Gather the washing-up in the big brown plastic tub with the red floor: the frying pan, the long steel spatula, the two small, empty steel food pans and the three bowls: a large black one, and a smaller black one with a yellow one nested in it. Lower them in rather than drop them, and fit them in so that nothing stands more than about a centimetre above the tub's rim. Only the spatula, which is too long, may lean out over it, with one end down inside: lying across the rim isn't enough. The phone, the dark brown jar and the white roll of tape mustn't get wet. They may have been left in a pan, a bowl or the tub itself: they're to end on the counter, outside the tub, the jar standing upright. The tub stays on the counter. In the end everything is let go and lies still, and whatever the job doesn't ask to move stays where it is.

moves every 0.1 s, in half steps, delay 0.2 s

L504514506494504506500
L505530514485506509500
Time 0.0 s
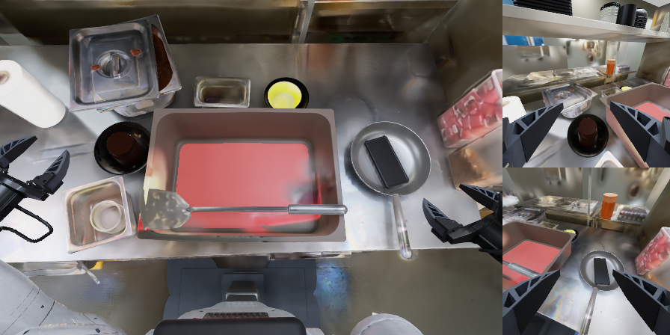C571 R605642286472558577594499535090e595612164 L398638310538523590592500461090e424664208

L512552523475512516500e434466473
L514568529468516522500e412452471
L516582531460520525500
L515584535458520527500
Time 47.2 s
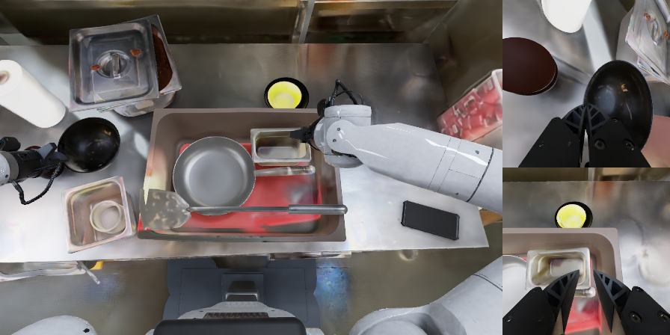C571 R545671331500591542600500500025e605581263 L373688320518587545577459549003e376598219

L503368460502516504498
L524388472504520504498e509456461
L543408483504524504498e511434481
L575446492498530502498
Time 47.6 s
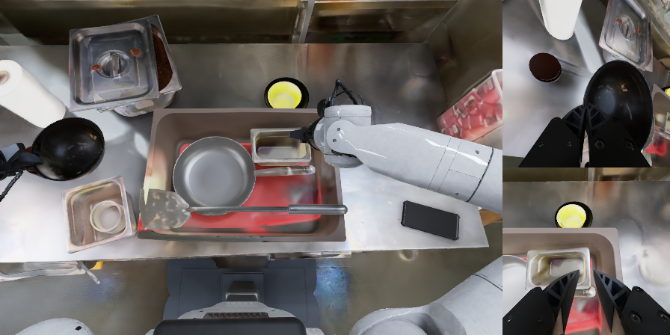C571 R545671331500591542600500500025e605581263 L375663311521589541583462540003e377590208

L594472499494534502498
L617494513494540500498
L625506519494542502498
L633512522494542500498
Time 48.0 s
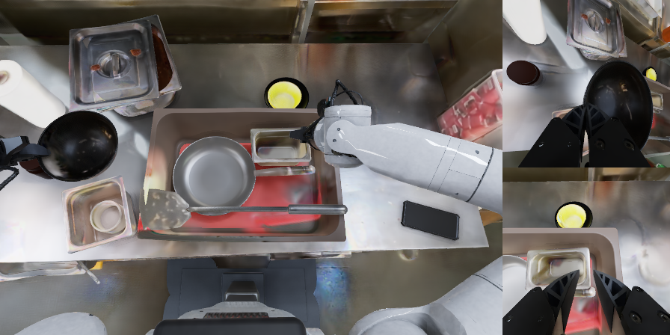C571 R545671331500591542600500500025e605581263 L391651311529589536591462519003e379578210

L637512524494542498498
L635514522494542498498e523466594
L635514522494542500498
L631514522494542502498
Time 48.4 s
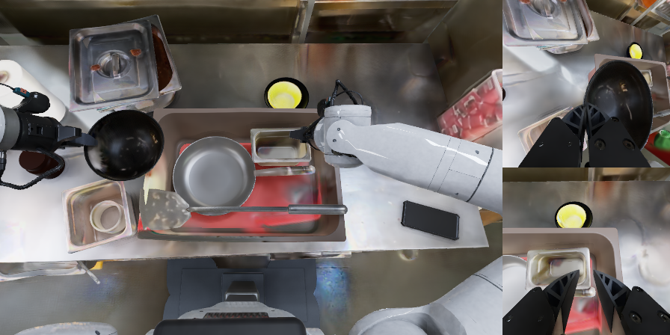C571 R545671331500591542600500500025e605581263 L418650317539589525592462492002e381573225

L631512524496542500498
L630512526496544500498e586450613
L632512526496544500498e600456614
L611528522498546500498
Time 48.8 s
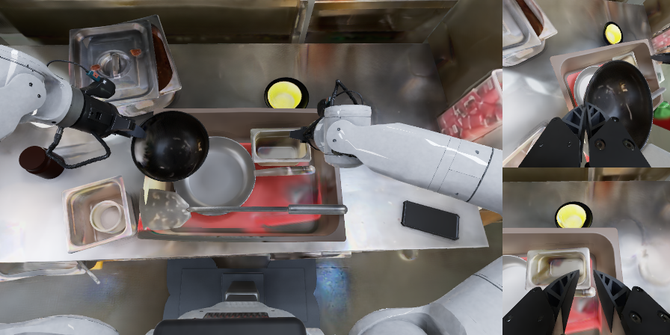C571 R545671331500591542600500500025e605581263 L445651323545589510585461466003e391565246

L597540517498546496498
L562554509498538494498e559526573
L542556505501536490498e548528556
L514548499498524494498
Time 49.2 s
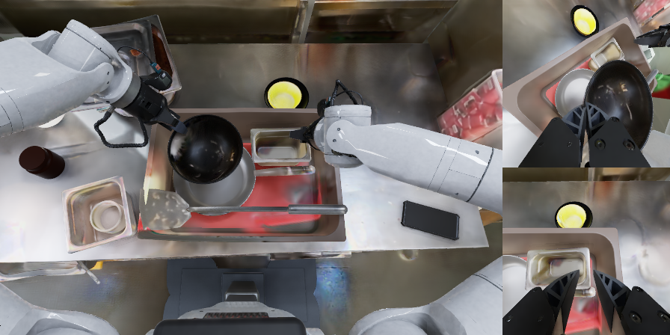C571 R545671331500591542600500500025e605581263 L466656327548588495569459440003e407563265

L508538497498516496498
L506518498500508498498
L504504498
L504498500
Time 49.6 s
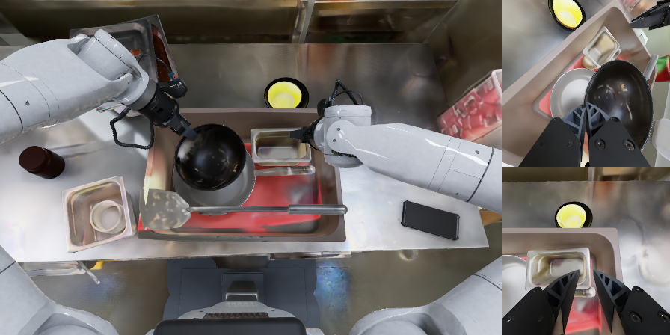C571 R545671331500591542600500500025e605581263 L469665328549586487557457430003e412567272

L504498500
L504498500
L506498500
L504498500
L504498500
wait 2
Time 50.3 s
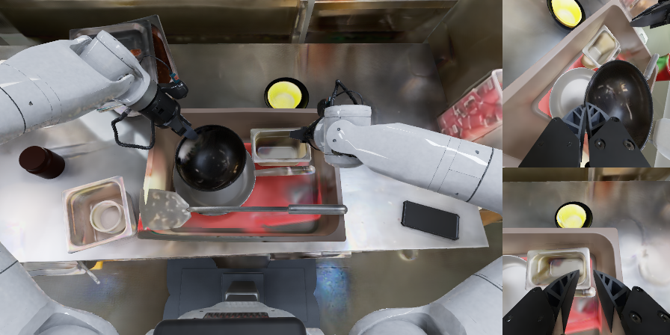C571 R545671331500591542600500500025e605581263 L469666327549586487557457430003e413568273

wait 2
L502516500
L502532500502500502498
L500556498502498504498
L502568496502498502498
L501578492
L500580494
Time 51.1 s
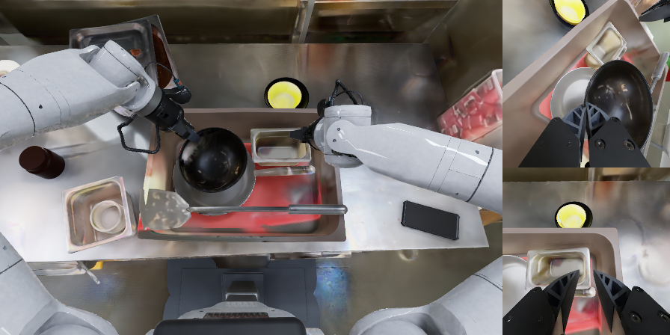C571 R545671331500591542600500500025e605581263 L470673328549587489558459429003e413571275

L500576496
L500574496
L500560496
L498546496
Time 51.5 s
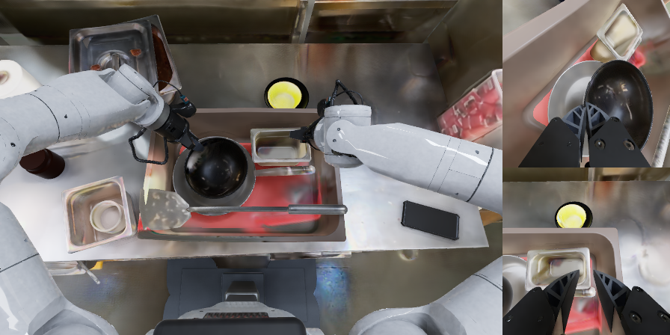C571 R545671331500591542600500500025e605581263 L470688328549587489558459429003e415579279

L498532498
L498528498
L500516500
L500506500e510498505
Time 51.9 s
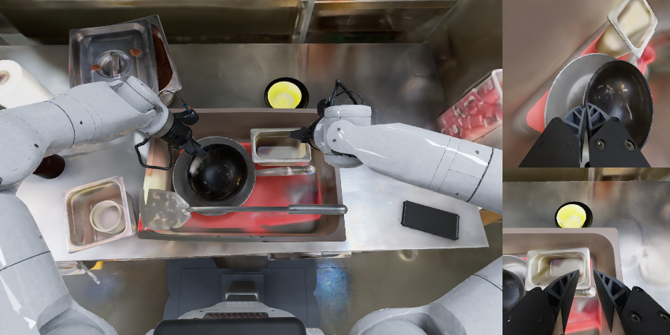C571 R545671331500591542600500500025e605581263 L470697328549587489558458430003e417585281

hold
L496500500
hold
hold
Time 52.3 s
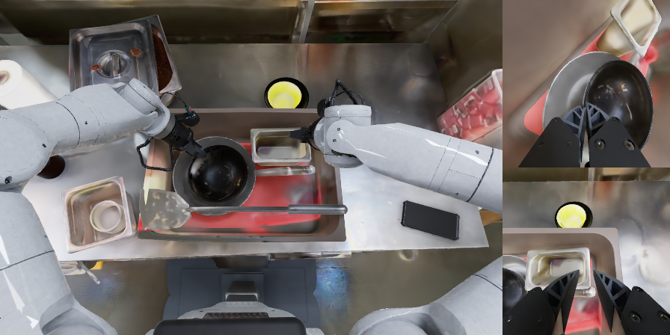C571 R545671331500591542600500500025e605581263 L471698328549587489558458430003e418586282

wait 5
L500500500500500500524
L500500500500500500524
L500500500500500502516
hold
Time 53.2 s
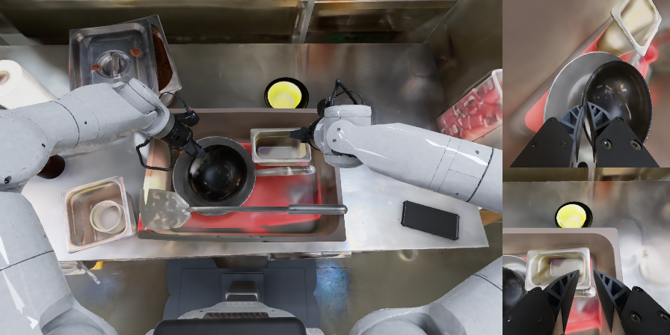C571 R545671331500591542600500500025e605581263 L470698328549587489558459430016e418585282

hold
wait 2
L494482506
L487462513
L484426523
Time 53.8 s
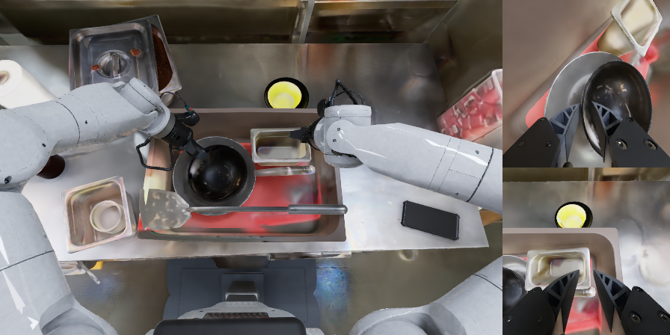C571 R545671331500591542600500500025e605581263 L470698328548587489558459430025e418585282

L480402527
L480394521
L477398506
L458418477502496506500
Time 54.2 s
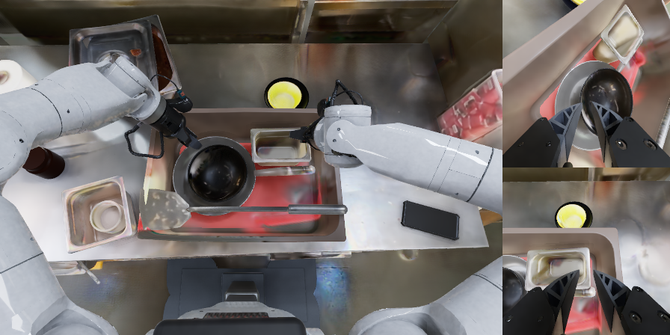C571 R545671331500591542600500500025e605581263 L467683331548587488558458430025e416577278

L439434455501492512500
L423452434499488514500
L413464425499486516500
L410476419499486516500
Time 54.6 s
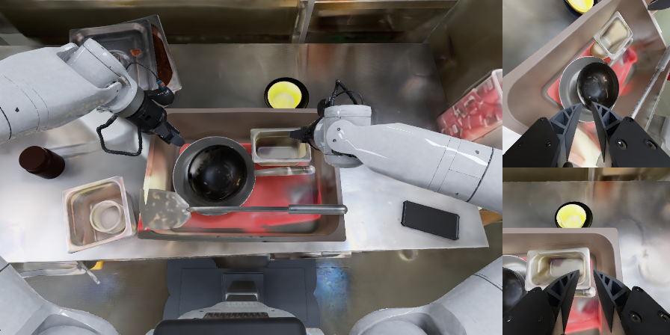C571 R545671331500591542600500500025e605581263 L457668324542590489563462433025e409565268

L412482419499488516500
L412494417499486516500
L414504419501486514500
L418524422501488514500e481480430
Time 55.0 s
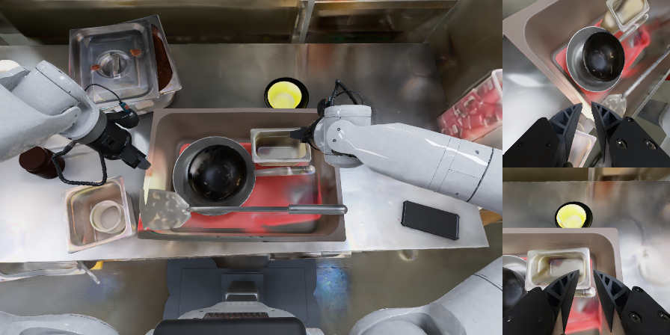C571 R545671331500591542600500500025e605581263 L438665306531595490574470440025e399557251

L421540426501488514500e494480449
L425558430499488514500
L437572437499490512500
L454570448497492508500
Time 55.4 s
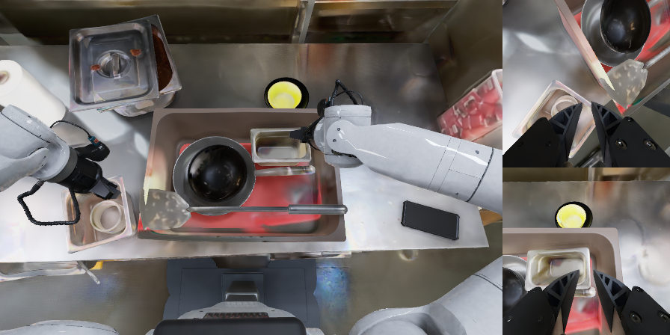C571 R545671331500591542600500500025e605581263 L422671291521597492581478446025e394554238

L469560462498494504500
L476548472500496504500
L482540475498496504500
L493522485
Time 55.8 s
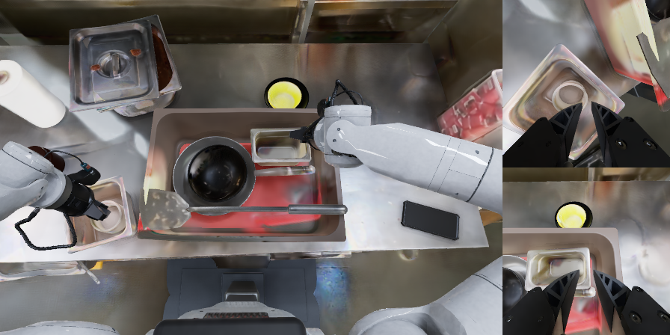C571 R545671331500591542600500500025e605581263 L410685281514599493586484451025e390559236

L498508494
hold
hold
L506518498502506498494
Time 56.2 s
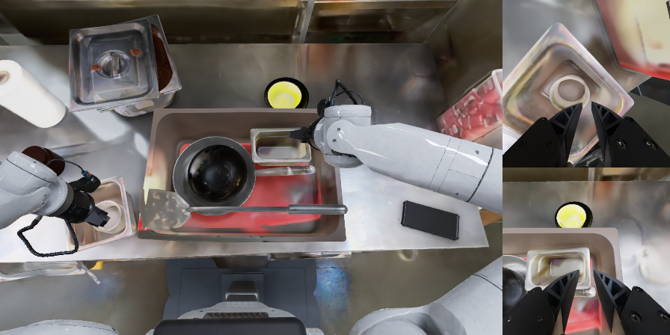C571 R545671331500591542600500500025e605581263 L408689278513599492587485453025e389561236

L512538495502510498494
L515550491500506498500
L513554493
L511546493
L509538493
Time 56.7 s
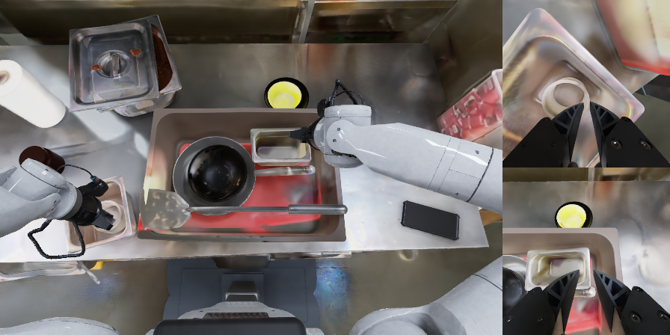C571 R545671331500591542600500500025e605581263 L410696278513599493584485449020e387566238

L506532496
L506530496
L504518498e490524499
L502508498e492514495
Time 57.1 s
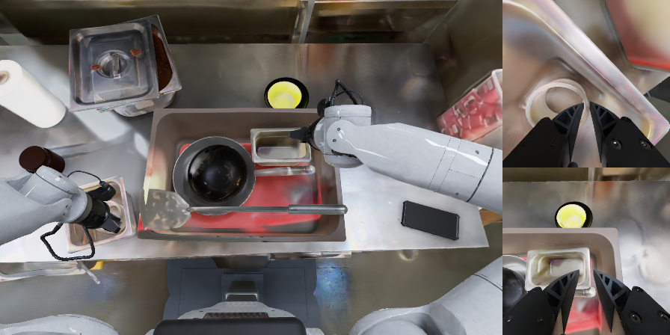C571 R545671331500591542600500500025e605581263 L411704277514599493584485449020e384573240

hold
hold
hold
L500500502500502500480
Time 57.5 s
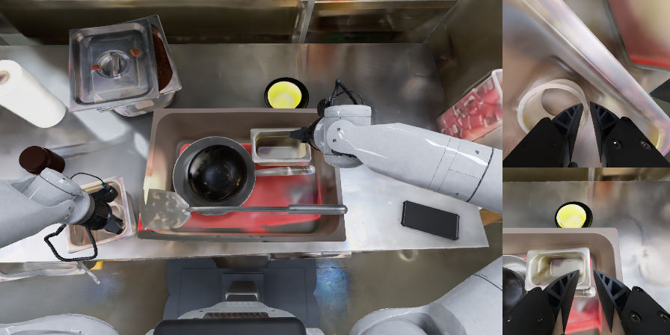C571 R545671331500591542600500500025e605581263 L412706276514599492584484449020e383575240

L500500502500502500480
L500500500500500500491
L500500500500500500491
L500500500500500500491
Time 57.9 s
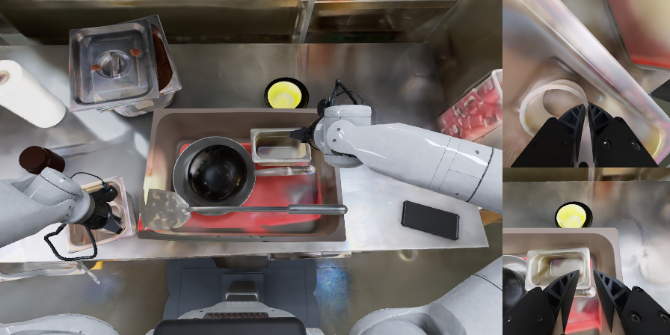C571 R545671331500591542600500500025e605581263 L412706277514599492584484448009e383575240

L500480500
L500460500500498500491
L500428502500496502492
L498404504502494502493
L493384512504494504493
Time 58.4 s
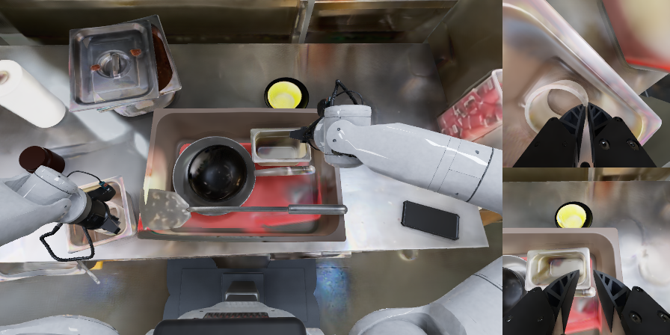C571 R545671331500591542600500500025e605581263 L412700276514599492585484450007e385570238

L489374511504492504493
L471390514506490506493
L453412513505486508493
L425442512503478508493
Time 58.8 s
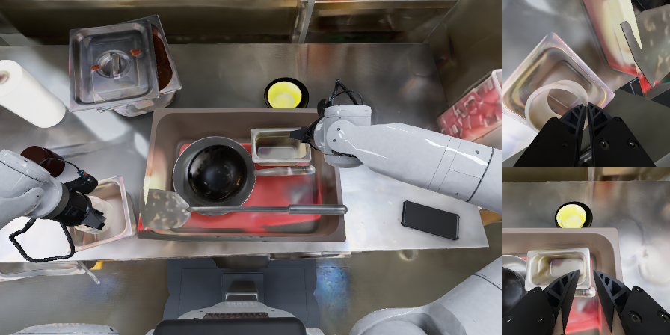C571 R545671331500591542600500500025e605581263 L411678276513599492588485455007e392554230

L403462513503474510493
L383484509503468510493e512488501
L371496510503466510493e501500512
L373512505501468512493
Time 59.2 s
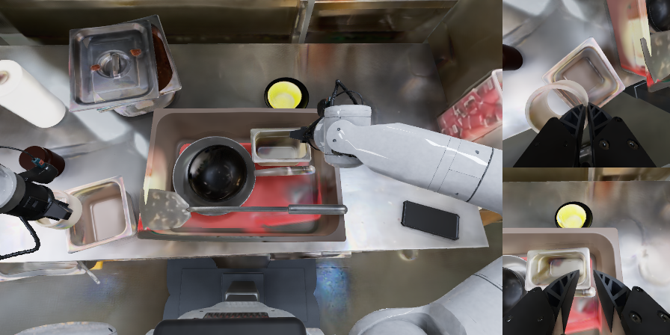C571 R545671331500591542600500500025e605581263 L395667278509600497595491469007e396548224

L387524506501470510493
L414550502502476506493
L436570501500482504493
L468598498498490502493
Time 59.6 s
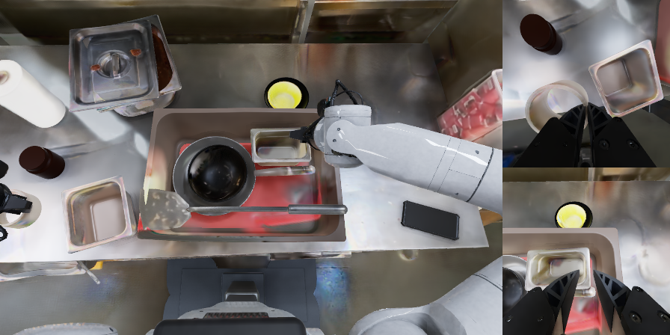C571 R545671331500591542600500500025e605581263 L373669280502600500599498489007e395550226

L486616499
L502610494
L504594494
L504568498
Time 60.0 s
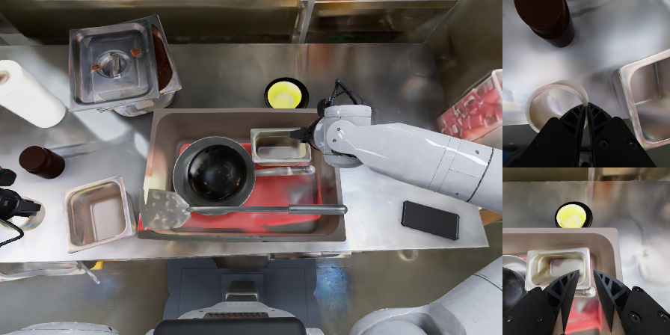C571 R545671331500591542600500500025e605581263 L363689281499600500600501497007e385565231

L504550496
L500536498
L500532498
L500518500
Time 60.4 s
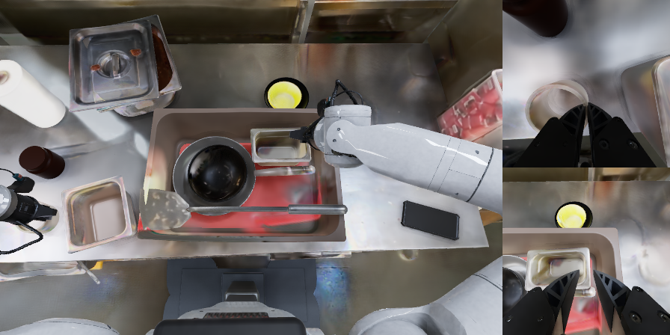C571 R545671331500591542600500500025e605581263 L364702280500600500600500497007e381576232

L500506498
hold
hold
R502490522498502502524 L500500500500500500514
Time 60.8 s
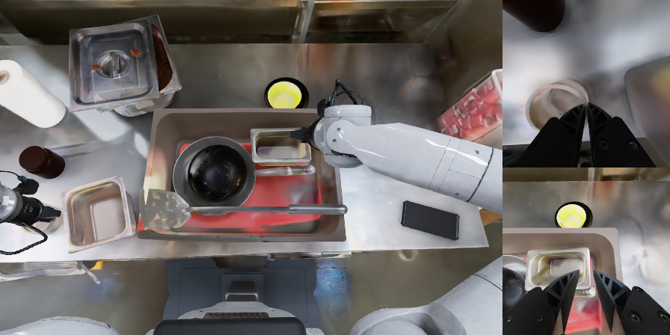C571 R545671331500591542600500500025e605581263 L364706280500600500600500497007e380579231

R505478542496504506524 L500500500500500500514
R510466583495510512512 L500484500500500500510
R512464609495512516500 L500468500
R515484617495514516500 L500448504
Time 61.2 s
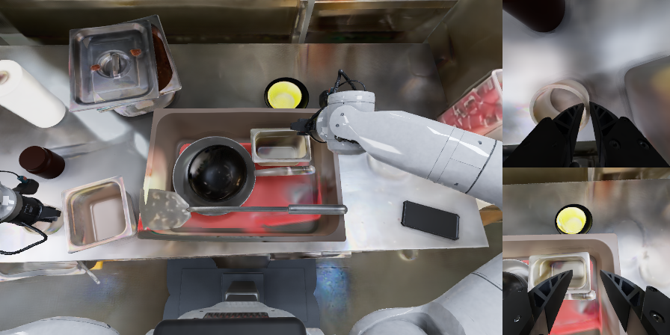C571 R546668337498592539600503498048e603581265 L364705280500600499600500497019e380578231

R514504611493514514500 L500438504
R514548601493512512500 L498446506
R511580595493510512500 L498460504
R513596567493508508500 L500480500
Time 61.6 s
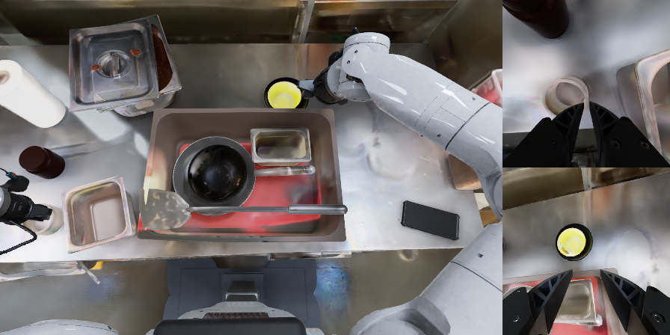C571 R548667359490593535598514489048e594583274 L364696280500600499600500497019e383570232

R510588553498508506500 L500492500
R506568533496506504500
R504550522
R501522514
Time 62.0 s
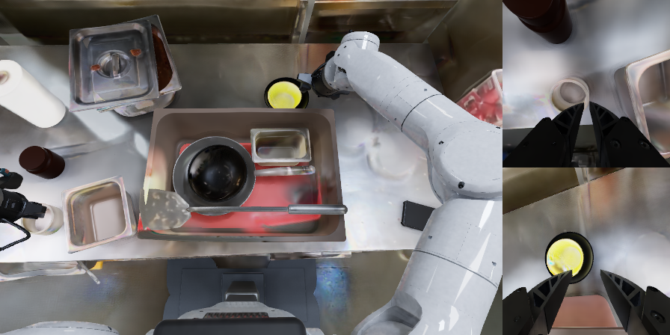C571 R550685372486594532597520484048e583594283 L364692281500600500600500497019e384567231

R502508504
hold
hold
hold
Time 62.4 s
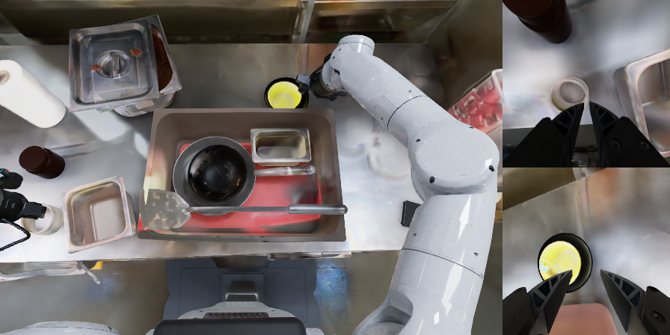C571 R550689375487594531596520482048e578599285 L364692280500600500600500497019e384567231

R497518508502500502500
R495534516
R495546516
R493548518
R495542514
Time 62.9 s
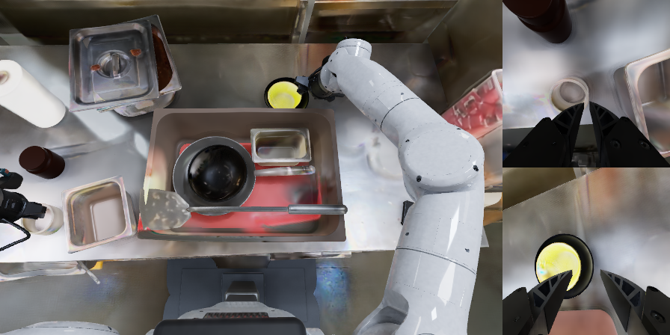C571 R549694377485594532596521483048e575602286 L364692280500600500600500497019e384567231

R497534510
R499528510
R497528510
R500516506
